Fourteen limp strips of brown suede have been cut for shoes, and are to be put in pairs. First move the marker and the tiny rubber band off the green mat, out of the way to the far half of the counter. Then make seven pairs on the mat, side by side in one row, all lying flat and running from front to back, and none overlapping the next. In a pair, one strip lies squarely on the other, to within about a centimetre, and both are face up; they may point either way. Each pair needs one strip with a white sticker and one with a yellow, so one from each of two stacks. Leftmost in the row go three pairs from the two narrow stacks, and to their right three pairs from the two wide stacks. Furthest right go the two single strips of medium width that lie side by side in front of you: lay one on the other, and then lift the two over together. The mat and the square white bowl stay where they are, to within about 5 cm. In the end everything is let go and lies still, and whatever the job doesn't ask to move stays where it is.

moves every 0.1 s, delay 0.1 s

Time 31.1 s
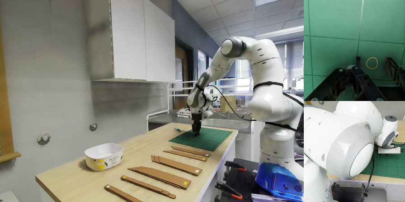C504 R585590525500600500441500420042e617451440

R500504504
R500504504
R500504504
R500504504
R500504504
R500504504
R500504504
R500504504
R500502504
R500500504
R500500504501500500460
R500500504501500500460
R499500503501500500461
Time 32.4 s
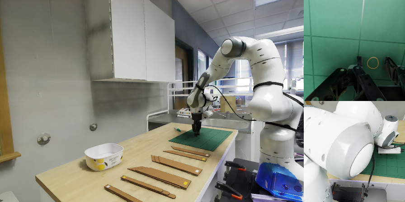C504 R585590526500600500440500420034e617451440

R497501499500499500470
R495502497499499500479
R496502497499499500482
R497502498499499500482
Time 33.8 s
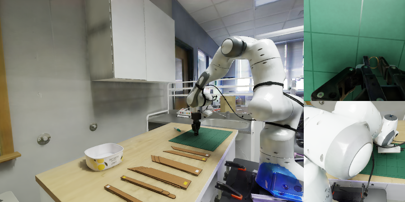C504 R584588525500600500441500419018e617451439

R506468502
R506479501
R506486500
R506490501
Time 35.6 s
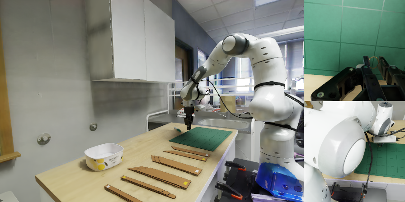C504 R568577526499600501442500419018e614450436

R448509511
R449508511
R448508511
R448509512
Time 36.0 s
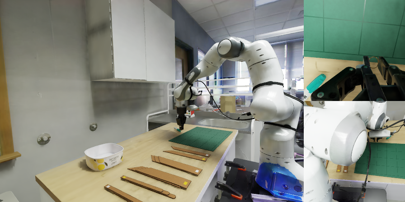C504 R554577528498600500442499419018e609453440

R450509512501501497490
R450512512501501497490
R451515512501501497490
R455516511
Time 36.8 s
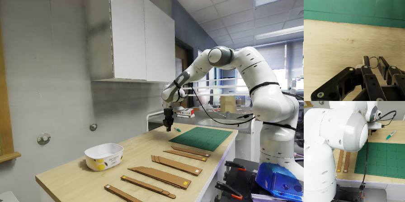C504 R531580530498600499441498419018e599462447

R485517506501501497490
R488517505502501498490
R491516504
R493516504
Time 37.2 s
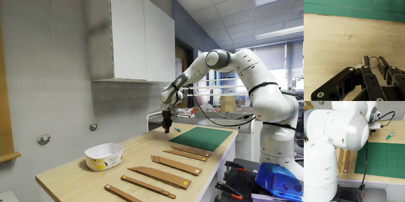C504 R528584531499600499441498419018e597465449

R493517505502501498490
R492517505503501498490
R492518506503501499490
R492515506503501499490
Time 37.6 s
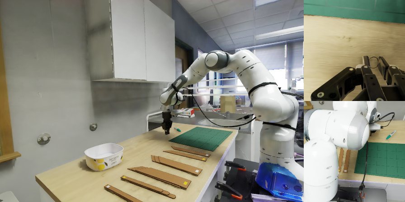C504 R529586531500600498441498419018e596466450

R492513506503501499490
R492510506503501499490
R493508506503501499490
R493508506503501499490
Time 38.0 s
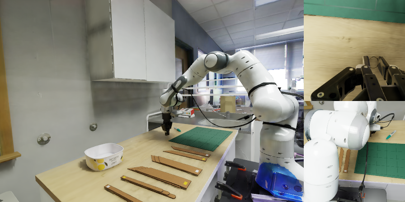C504 R528588531500600498441498419018e596467451

R493508505503501499490
R493508504503501499490
R495506503
R498503502
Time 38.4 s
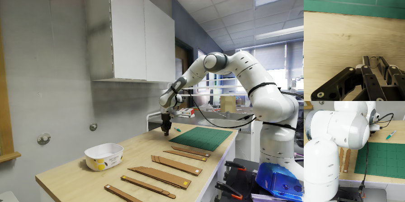C504 R527589532501600500440500420018e595468452

R500500502
R502498502
R502498501
R502499500
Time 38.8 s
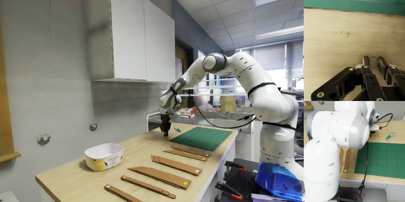C504 R526590532501600501440501420018e594469452

R502499499
R502499499
R501499499
R501499498
R501499498
R501499498
R501499498500499500524
R501499498500499500524
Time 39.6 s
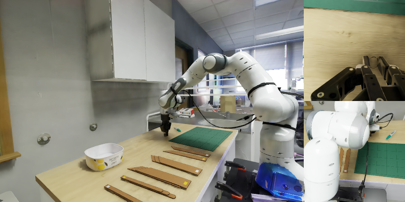C504 R526590532501600501440501420018e594469452

R501499498500499500524
R501499498500499500516
R502499499500499500507
R502499499
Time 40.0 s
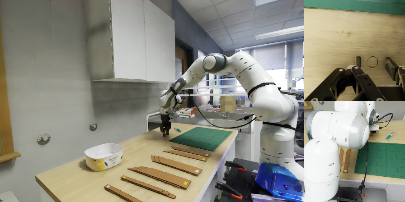C504 R526590532501600501440501420042e594469452

R502499499
R502499499
R502499499
R502499499
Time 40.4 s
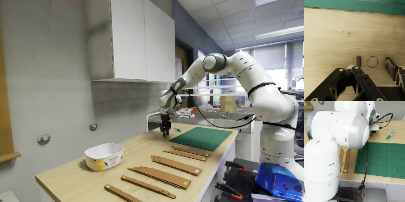C504 R526590532501600501441501420042e594469452

hold
hold
R500487499
R500474500
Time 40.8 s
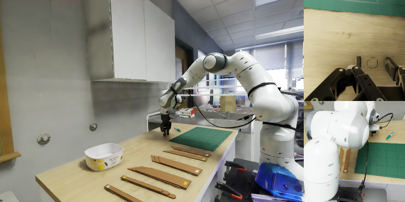C504 R527589532501600501441501419042e594468451

R500453500
R501438498
R501450497
R499468497
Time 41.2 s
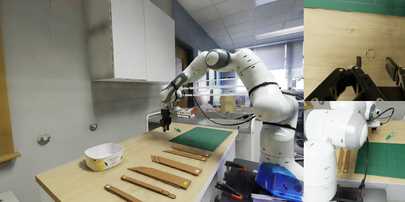C504 R527578533501600503441502419042e596464448

R498488498
R497501498497501500500
R496505498497501500500
R496505498
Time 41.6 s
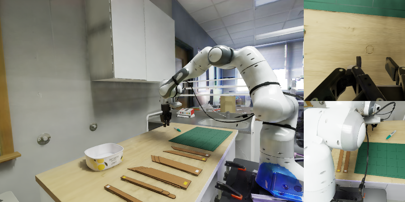C504 R528571532501600503441503419042e598461446

R495504499
R494503500
R494501502
R495500503
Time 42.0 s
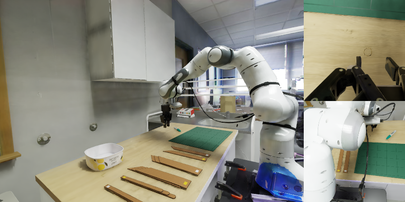C504 R528572531501600501441502420042e598462446

R497499503
R499499503
hold
hold
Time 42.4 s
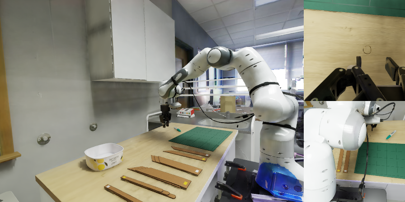C504 R526572532501600501440501420042e598463447

hold
R494496490e501496495
R478486464499499501500e500488482
R457470424e501476462
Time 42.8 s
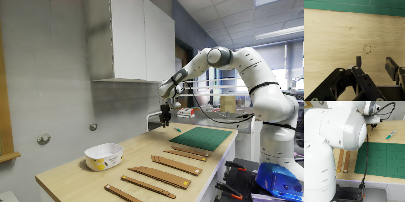C504 R525572531500600500441500420042e597462446

R441453376499500501500e506462438
R457457392e509464443
R466450360e522456427
R493466403e524466446
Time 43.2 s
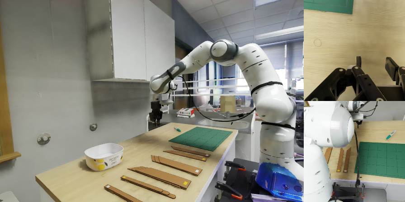C504 R505562504498600498443497418042e596457436

R499462370500502499500e538463433
R510460338e554462424
R514469368e549469437
R531467351503502499500e567471434
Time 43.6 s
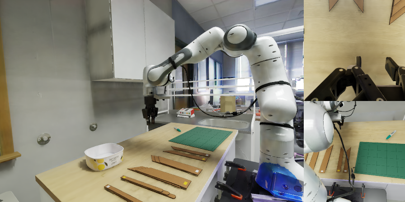C504 R497551465499600496443496418042e601449420

R536479406502503500500e556480456
R550482393502503500500e569483455
R562486387503504500500e579488457
R554491413503504500500e566492467
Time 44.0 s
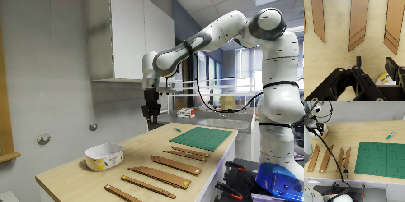C504 R502543428501600496443497418042e614443405

R560493417504503501500e571496472
R559496436504504501500e568500480
R552499453503504501500e557501486
R538501473502503501500e543502491
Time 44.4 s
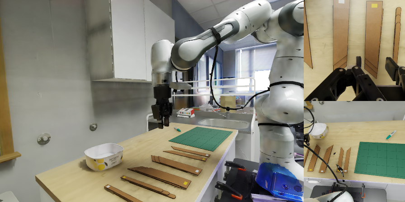C504 R515540401502600499443500418042e628441398

R525502490501503502500
R517503501501503501500
R512504503500503501500
R510504503500503501500
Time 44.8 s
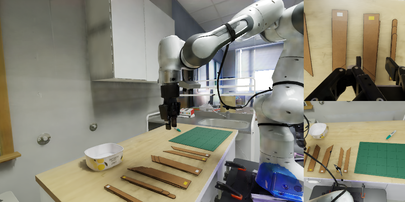C504 R520540396501600500443501418042e635441396

R509504503500503501500
R508502502
R505501501
hold
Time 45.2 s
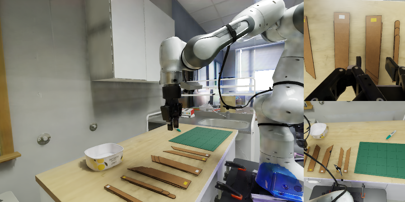C504 R522541397502600500441502419042e637441396

hold
R498500499
R498501499
R498501500
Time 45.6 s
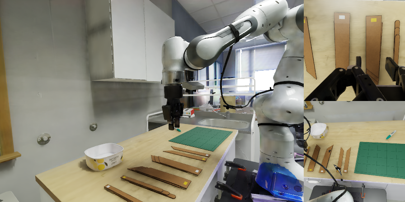C504 R523540397500600500440501420042e639442395

R498501500
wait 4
R488508494
R478515488
R469522483500499500500
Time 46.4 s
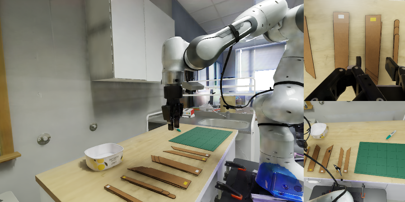C504 R522541397500600500440500420042e637442396

R462526480
R458527479
R455527479501498498500
R455526481502498498500
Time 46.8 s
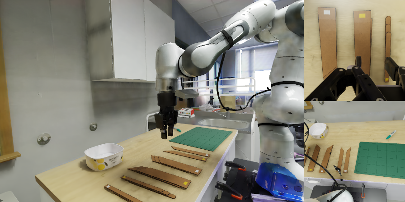C504 R514548391499600499441499419042e627441397

R454526481502498498500
R453526480
R454525480
R454526480
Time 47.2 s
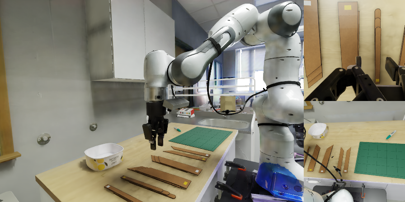C504 R503556385500600500442500419042e613443399

R453526480
R454526481
R454528481501498499500
R454529481
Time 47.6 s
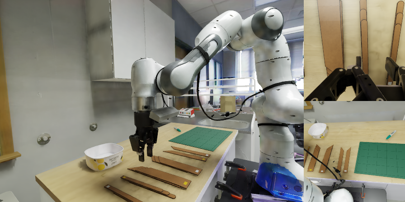C504 R492564379500600500442500418042e599447401

R455530481
R458534483
R461537485
R466535489
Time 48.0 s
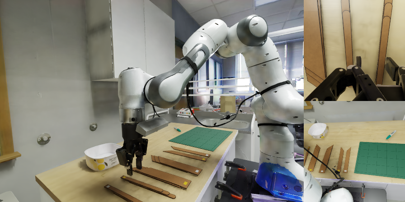C504 R483573373501600500443500418042e586454401

R473533494
R479528498
R484519500
R487516502
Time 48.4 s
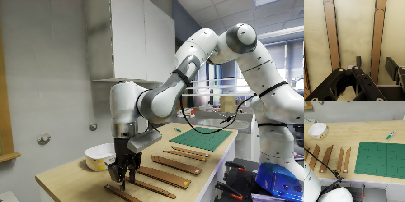C504 R477583370501600499443500418042e578460401

R489513503
R491510503
R492510503
R492509503
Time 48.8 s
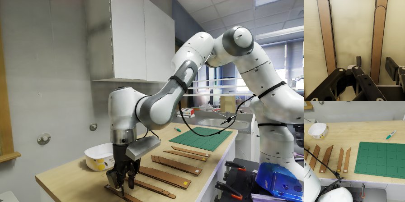C504 R477588370502600499443500418042e575462401

R492506504
R492504504
R492503504
R492502503
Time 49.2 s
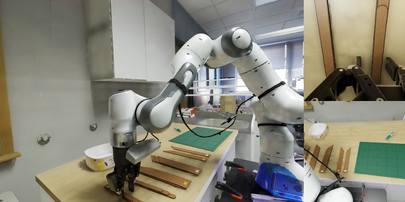C504 R477590370502600499443500418042e574463401

R493503503
R493503503
R493503504
R493503504
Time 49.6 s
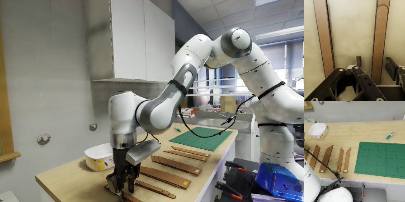C504 R476591370502600499443500418042e573464401

R493503504
R493502504
R493502504
R493502504
R493502504
